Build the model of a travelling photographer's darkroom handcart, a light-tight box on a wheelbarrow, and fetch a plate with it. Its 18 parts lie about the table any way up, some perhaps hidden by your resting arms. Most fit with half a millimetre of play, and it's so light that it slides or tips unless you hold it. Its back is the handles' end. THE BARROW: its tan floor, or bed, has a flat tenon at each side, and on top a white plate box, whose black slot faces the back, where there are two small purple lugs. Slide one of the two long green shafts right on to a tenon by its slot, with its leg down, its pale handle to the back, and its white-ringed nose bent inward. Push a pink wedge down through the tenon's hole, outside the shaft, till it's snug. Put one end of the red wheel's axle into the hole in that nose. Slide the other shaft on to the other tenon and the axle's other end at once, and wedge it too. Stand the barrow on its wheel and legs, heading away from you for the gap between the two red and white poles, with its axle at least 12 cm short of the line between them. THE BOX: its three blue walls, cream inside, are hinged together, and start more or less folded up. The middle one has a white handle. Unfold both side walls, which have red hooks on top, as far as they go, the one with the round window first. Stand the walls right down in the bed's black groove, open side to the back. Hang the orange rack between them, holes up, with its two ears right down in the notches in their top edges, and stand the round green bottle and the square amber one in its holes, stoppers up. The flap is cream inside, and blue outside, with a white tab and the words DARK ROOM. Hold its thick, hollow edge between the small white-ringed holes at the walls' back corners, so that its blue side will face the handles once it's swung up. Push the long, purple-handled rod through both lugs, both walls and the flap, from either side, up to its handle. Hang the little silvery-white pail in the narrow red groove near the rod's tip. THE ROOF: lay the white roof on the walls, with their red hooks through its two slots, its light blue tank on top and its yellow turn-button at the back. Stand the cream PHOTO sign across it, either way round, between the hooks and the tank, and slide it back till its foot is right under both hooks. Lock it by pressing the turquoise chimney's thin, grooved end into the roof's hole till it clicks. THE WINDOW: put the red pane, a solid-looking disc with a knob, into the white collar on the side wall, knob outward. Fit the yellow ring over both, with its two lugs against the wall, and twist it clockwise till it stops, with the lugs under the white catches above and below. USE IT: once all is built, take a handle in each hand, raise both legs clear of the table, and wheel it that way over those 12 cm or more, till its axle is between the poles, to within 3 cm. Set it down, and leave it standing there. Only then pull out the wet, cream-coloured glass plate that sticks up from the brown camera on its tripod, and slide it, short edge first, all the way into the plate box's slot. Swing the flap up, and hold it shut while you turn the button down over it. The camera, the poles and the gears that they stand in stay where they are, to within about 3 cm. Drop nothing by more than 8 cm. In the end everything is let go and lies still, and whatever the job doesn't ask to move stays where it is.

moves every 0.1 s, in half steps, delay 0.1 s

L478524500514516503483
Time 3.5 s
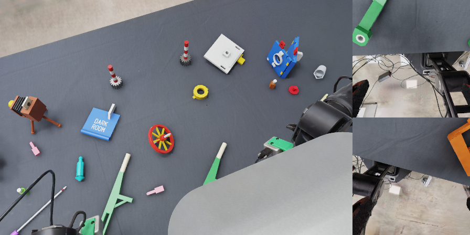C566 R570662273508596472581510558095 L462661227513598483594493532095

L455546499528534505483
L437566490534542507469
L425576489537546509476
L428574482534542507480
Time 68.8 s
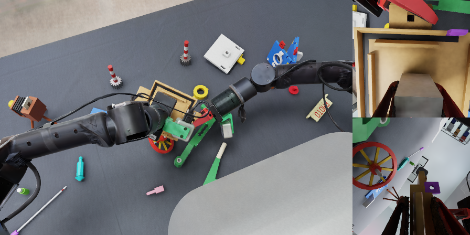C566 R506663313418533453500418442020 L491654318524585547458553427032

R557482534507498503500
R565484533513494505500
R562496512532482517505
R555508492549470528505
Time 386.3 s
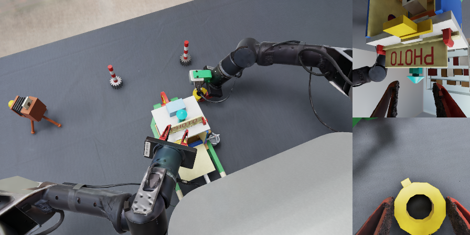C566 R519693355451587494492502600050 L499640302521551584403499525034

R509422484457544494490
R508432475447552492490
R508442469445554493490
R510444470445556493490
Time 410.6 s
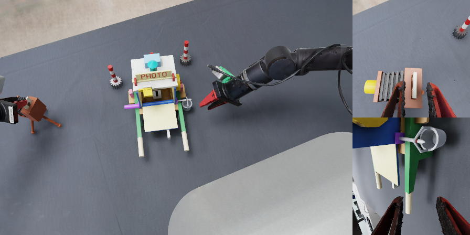C566 R520669329431571485570570512032 L392654327517570569597499476021

L500506500
L500504500
L500504500
L500504500
hold
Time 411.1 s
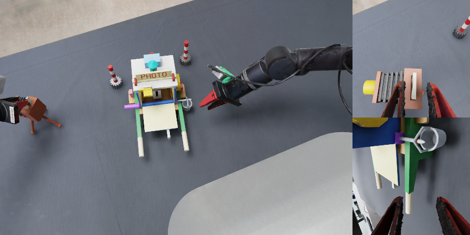C566 R520669329431571485570570512032 L392655327517570569597499476021

hold
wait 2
L500508506
L501514513
L505516515
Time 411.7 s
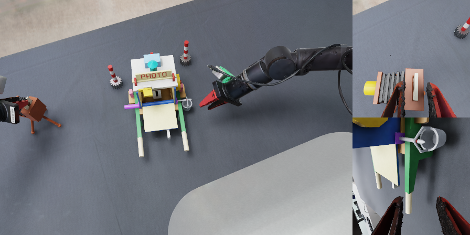C566 R520669329431571485570570512032 L391656328517570569597500476021

L507512514
L506506507
L503502503
L500500500500500500479
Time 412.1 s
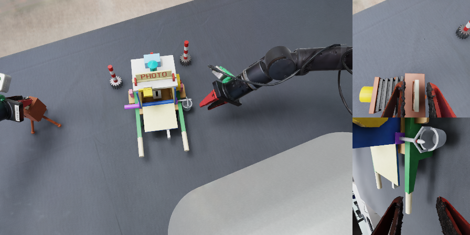C566 R520669329431571485570570512032 L392658330517571569597501476021

L500500500500500500479
L500500500500500500492
hold
hold
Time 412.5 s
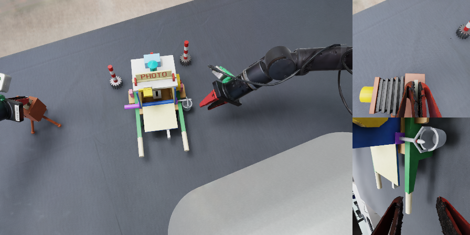C566 R520669329431571485570570512032 L392658330517571569597501476003

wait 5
L502492501
L502486501
L500482500
L498482499
L498482499
L498484499
L498488499
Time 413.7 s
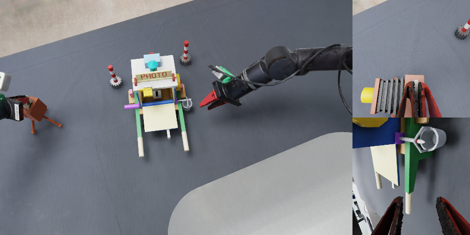C566 R520669329431571485570570512032 L393656330517571569597501475003

L498492499
L498494499
L498494499
L498494499
L498494499
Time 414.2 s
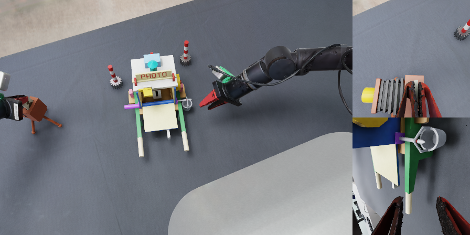C566 R520669329431571485570570512032 L393656330517571569597500476003

L498496499
hold
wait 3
L500494500
L500488500501500498497
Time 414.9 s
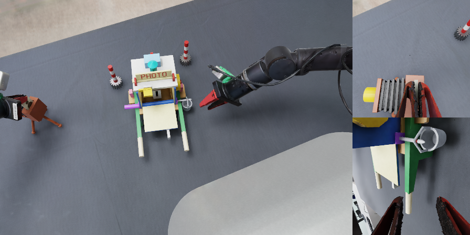C566 R520669329431571485570570512032 L393655330517571569597500476003

L499482502
L498480499
L500478500
L500476500
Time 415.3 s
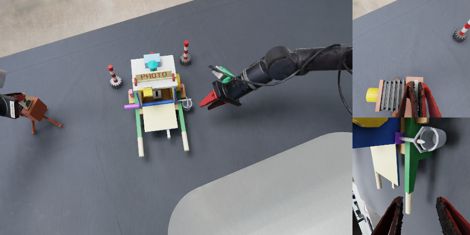C566 R520669329431571485570570512032 L392652330517570569597500476003

L500482500
L499486502
L500494500
hold
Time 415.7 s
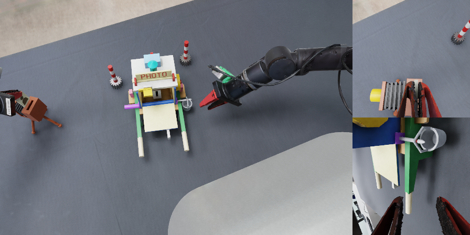C566 R520669329431571485570570512032 L392649330517570569597500476003

hold
hold
L532478496492518514497
L564456491487536527497
L596438491489554539497
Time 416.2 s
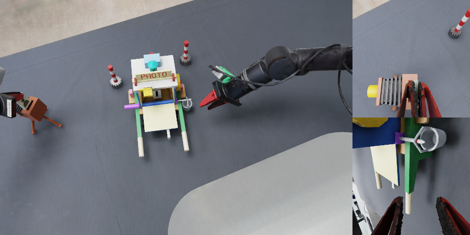C566 R520669329431571485570570512032 L396647328518575564595504469003

L615444488486564544497
L620464481485566548497
L615478482488566547497
L610496480488568547497
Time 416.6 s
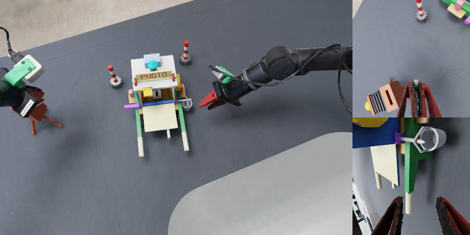C566 R520669329431571485570570512032 L416639324517587547569524431003

L603506479489568548497
L599518479492570546497
L596528481493570545497
L593536484494570543497
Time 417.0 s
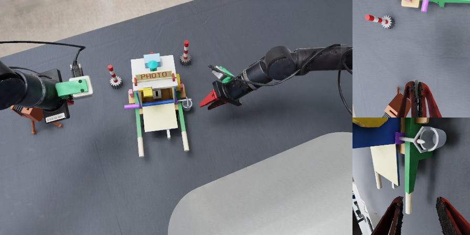C566 R520669329431571485570570512032 L434640319506594535519533408003

L593542488496572542497
L594552492499572540497
L593556494501572539497
L596562502505572536497
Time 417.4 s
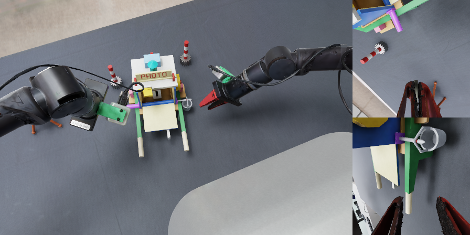C566 R520669329431571485570570512032 L449647317492594535462529412003

L600568508507572535497
L605576512514572534497
L612580517517572533498
L606588521523564535497
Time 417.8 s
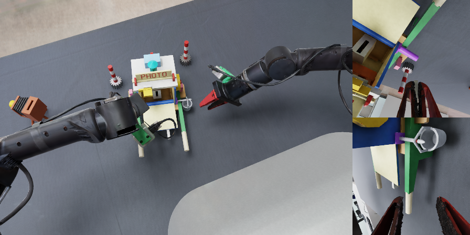C566 R520669329431571485570570512032 L466658321487586549418518446003

L603592529529560535497
L580582526524544527497
L556566527517528518498
L527532528510514508498
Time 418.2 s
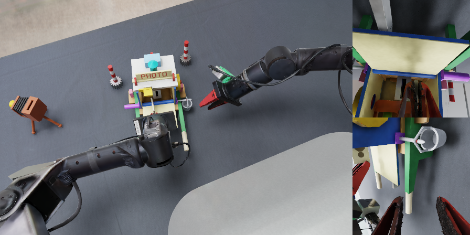C566 R520669329431571485570570512032 L481672326489574566402504480003

L510512523
L503500514
L503498508
L506500502
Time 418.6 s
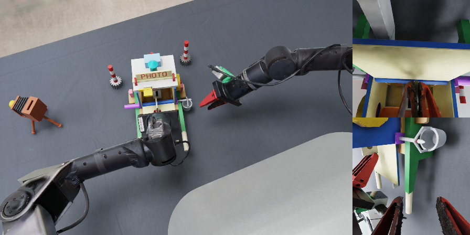C566 R520669329431571485570570512032 L483676331490571570401500485003

L506500502
L506502502
L506500502
L506500500
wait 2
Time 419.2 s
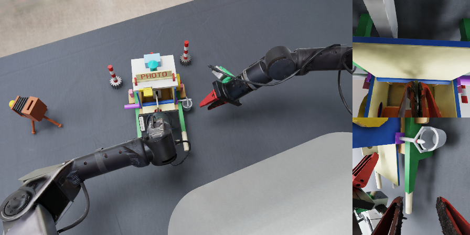C566 R520669329431571485570570512032 L484676331491571570401501486003

hold
hold
L499502504
L500502506501500498498
L498500510501500496498
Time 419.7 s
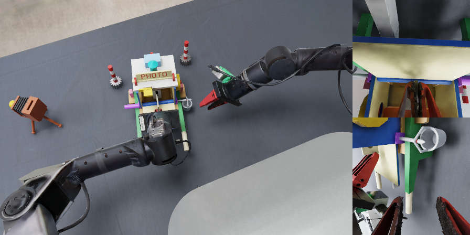C566 R520669329431571485570570512032 L484676331491571570401501486003

L496500509502500494498
L494498509
L493498506
L494498504
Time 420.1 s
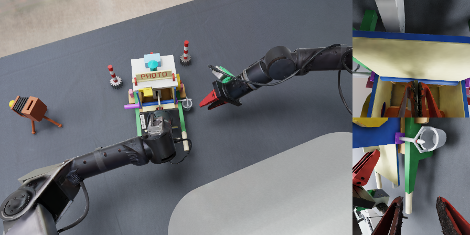C566 R520669329431571485570570512032 L485676333494570571401503488003

L495498502
L497498503
L497500503
hold
hold
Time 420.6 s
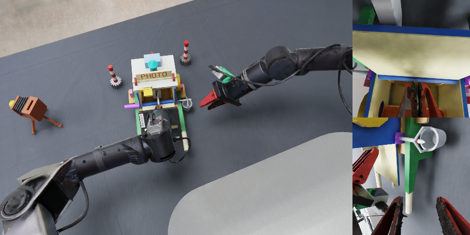C566 R520669329431571485570570512032 L484676334493570571401503487003

hold
L498500499498498499497
L496500500
hold
hold
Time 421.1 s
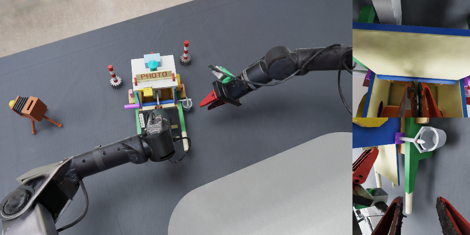C566 R520669329431571485570570512032 L484676334493570571401503487003

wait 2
L501504498500498500497
L501506498
L505506498
L503504499
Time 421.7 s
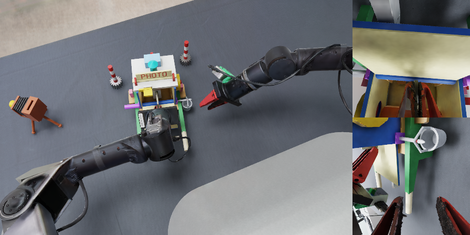C566 R520669329431571485570570512032 L483676334493570571401504486003

L501500503
L501498507
L503500508
L501502509
L500500506
L500500506
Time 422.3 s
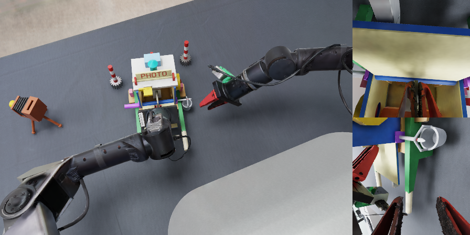C566 R520669329431571485570570512032 L483676335492571570401503485003

L500500504
L499500504
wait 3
L500498500
L501498496
L501496496
L502498494
L503498497
L503498497
L503498497
L503498497
hold
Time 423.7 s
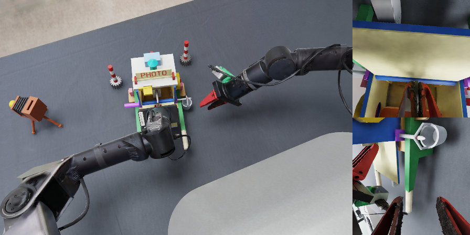C566 R520669329431571485570570512032 L483676335492570571401504485003

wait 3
L499500504
L498502506500502500497
L499502508
L499500508
L501500509
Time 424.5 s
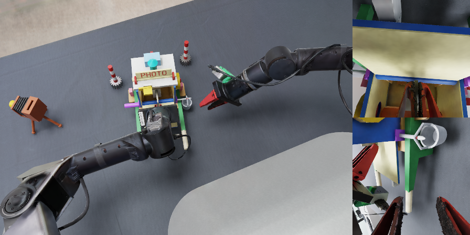C566 R520669329431571485570570512032 L483676335492571570401504485003

L501498509
L500500506
L499500504
hold
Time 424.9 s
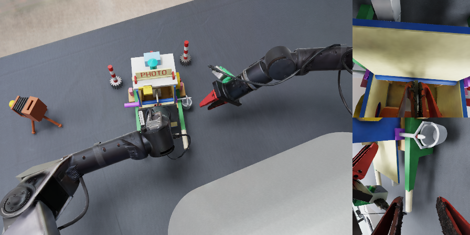C566 R520669329431571485570570512032 L483676336493571570401504486003

L499502504
hold
hold
hold
hold
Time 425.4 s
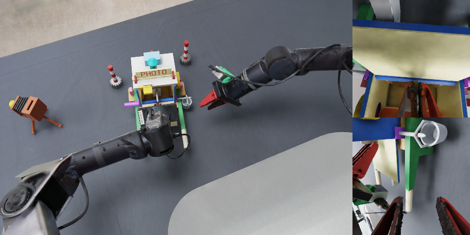C566 R520669329431571485570570512032 L483676336493571570401504486003

L499500502
hold
hold
L499498502
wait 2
L501498503
L501496503
L501496503
L501496503
L501496503
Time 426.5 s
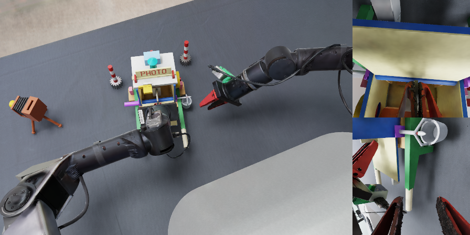C566 R520669329431571485570570512032 L483676337493571570401504486003

L501496503
L501496503
L501496503
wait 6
L501500496
L499500491
L499502487
L500504483
L502508484
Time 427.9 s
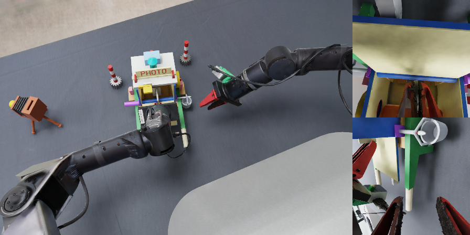C566 R520669329431571485570570512032 L483675336493570571401504486003

L503512482
L502514486
L499514487
L498514488
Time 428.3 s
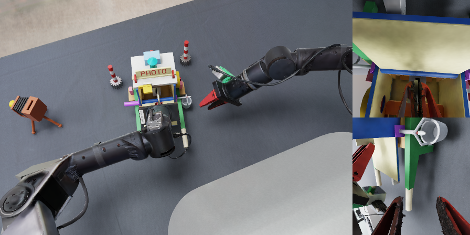C566 R520669329431571485570570512032 L484674336493569572401504487003

L498514488
L499510491
L499510491
L500506496
L499504497
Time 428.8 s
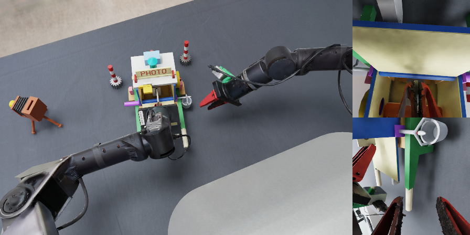C566 R520669329431571485570570512032 L484675335493570571401503487003

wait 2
L501502503
L500502504
L502502505
L502502505
L502502505
L505502504
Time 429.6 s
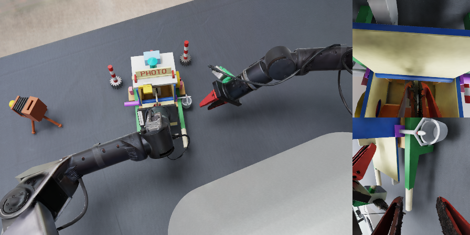C566 R520669329431571485570570512032 L483675335492570571401503486003

L506500502
L506500502
L506500502
L506500502
L504500501
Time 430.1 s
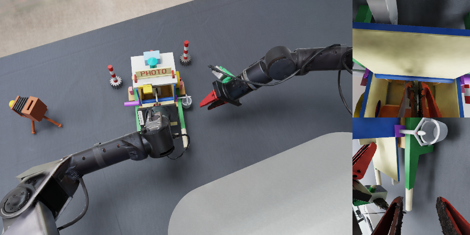C566 R520669329431571485570570512032 L483675336492570571401503486003

hold
hold
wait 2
L501502503
hold
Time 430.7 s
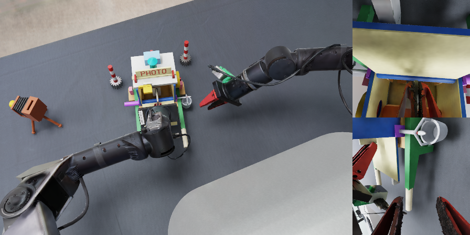C566 R520669329431571485570570512032 L483675336492570571401503486003

L502502501
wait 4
L501498503
L500496504
L500496506
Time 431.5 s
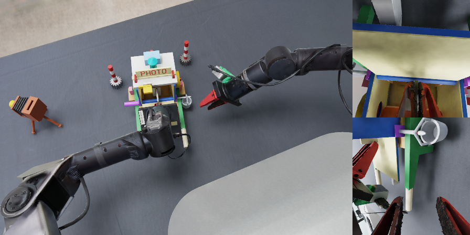C566 R520669329431571485570570512032 L483676336492570571401504486003

L500496506
L500498506
L498498506
L499498504
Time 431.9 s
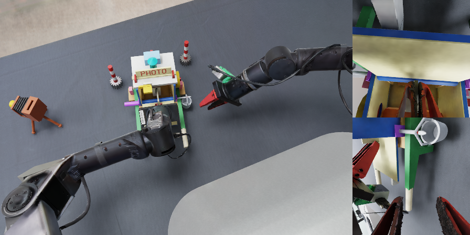C566 R520669329431571485570570512032 L484676336492571570401504486003

hold
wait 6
L498498495
L497496486
L499496482
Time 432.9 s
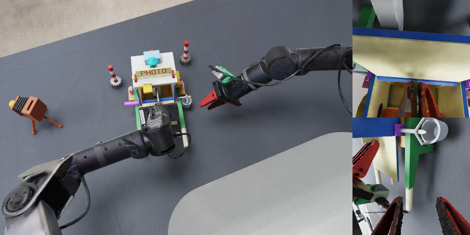C566 R520669329431571485570570512032 L484676337493571571401504486003

L499500482
L497502492
L497500501
hold
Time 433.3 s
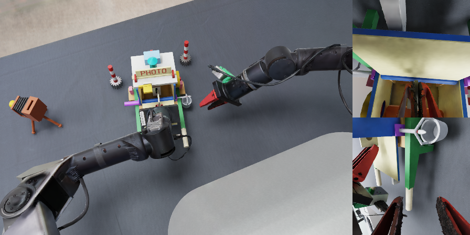C566 R520669329431571485570570512032 L484675335494571571401504487003

L499502502
hold
L500500500
hold
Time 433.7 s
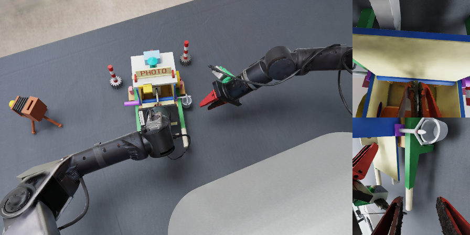C566 R520669329431571485570570512032 L483676336493571570401504486003

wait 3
L502498501
hold
L499498502
L499500504
L499500504
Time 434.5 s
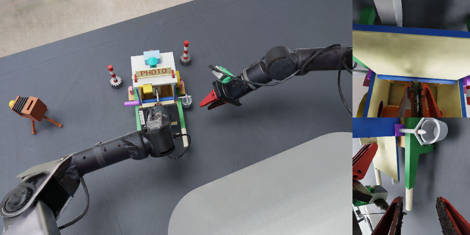C566 R520669329431571485570570512032 L483675336493570571401504486003

hold
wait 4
L501500503
L500500504
L500500504
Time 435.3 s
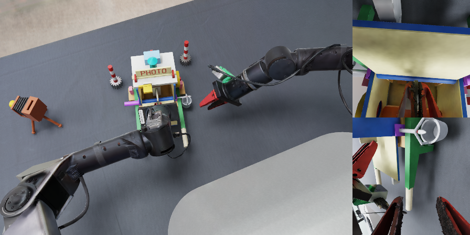C566 R520669329431571485570570512032 L483675337492570571401504486003

L500502504
L500502504
L500500504
L500500504
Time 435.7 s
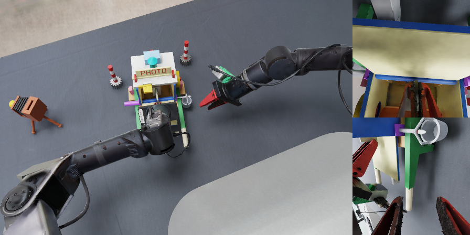C566 R520669329431571485570570512032 L483676337492571570401504485003

L500500504
L500500504
hold
hold
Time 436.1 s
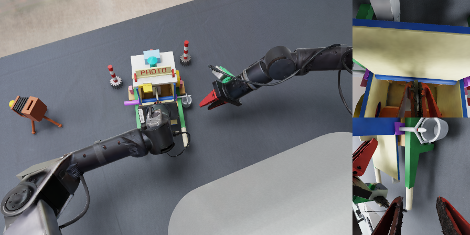C566 R520669329431571485570570512032 L483676338492571570401504486003

hold
hold
hold
L502500501
hold
L502498501
L502498501
L502498501
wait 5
L500500500499500502497
L499500502
L499500502499500504497
L497500501
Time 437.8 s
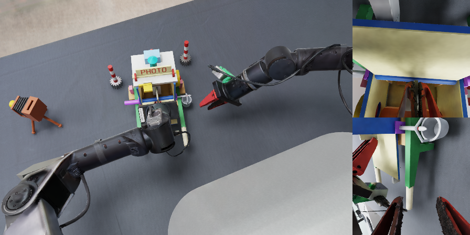C566 R520669329431571485570570512032 L483676338492571570401503486003

L497500501499500504497
L497500503
L497500503500500504497
L499500504
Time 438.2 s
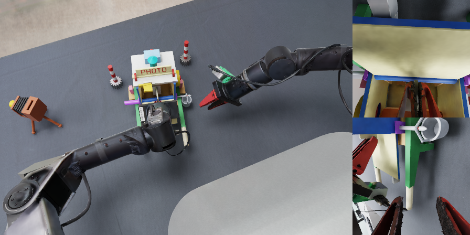C566 R520669329431571485570570512032 L483676338491571570401501486003

L499500502
L499500502
L499500502
hold
